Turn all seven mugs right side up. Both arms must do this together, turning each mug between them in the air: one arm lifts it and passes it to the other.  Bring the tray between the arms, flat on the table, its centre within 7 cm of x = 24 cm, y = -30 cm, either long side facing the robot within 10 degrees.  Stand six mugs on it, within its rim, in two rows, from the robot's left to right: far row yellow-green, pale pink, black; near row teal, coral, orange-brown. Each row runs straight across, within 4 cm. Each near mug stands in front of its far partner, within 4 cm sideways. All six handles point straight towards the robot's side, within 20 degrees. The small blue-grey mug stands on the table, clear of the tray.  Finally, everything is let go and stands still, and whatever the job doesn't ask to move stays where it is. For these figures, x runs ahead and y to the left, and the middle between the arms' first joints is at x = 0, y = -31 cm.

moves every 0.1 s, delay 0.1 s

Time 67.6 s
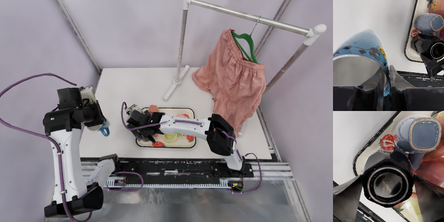C561 R464685323458581542571501570079 L424653322503585553596483523006

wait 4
R501494499
R500489499
R499474498
R497459497
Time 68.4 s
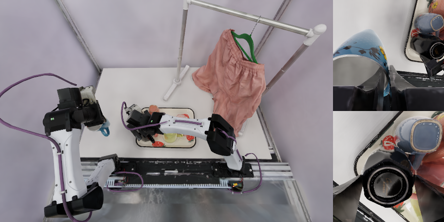C561 R463684323457580542571501570079 L424653322503585553596483523006

R496458497
R498456496
R504462494499500497490
R508461492498500496490
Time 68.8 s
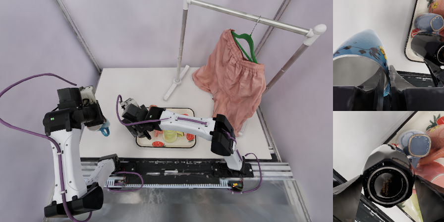C561 R460671324453577544571503570079 L424653322503585553596483523006

R507474492498500496490
R509477492498500497490
R513479492497501496490
R514471493497501498490
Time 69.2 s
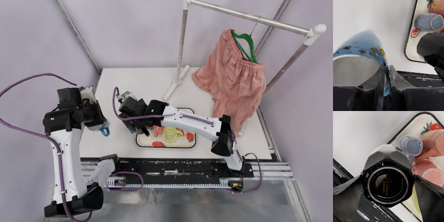C561 R461659324452575545571504570078 L424653322503585553596483523006

R517468497497504504490
R521476500496506507490
R534488504494509510490
R540491509492512515490
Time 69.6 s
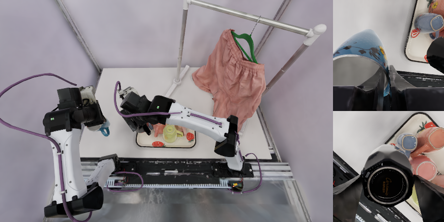C561 R465650322450574545572506569078 L424653322503585553596483523006

R541491515491514521490 L505500500500501501495
R535488517491515526490 L510501499499503501495
R529488515492514528490 L524503496497507502495
R525489513491513529490 L536505494495509502495
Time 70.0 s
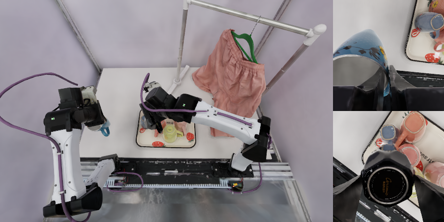C561 R483648327448569550581520556078 L425653322503585552597484520006

R519491512492511527490 L543507492493510503495
R515491511492509525490 L543508490492508503495
R511492510493507522490 L537509489491505504495
R509493508493506521490 L535509489490504505495
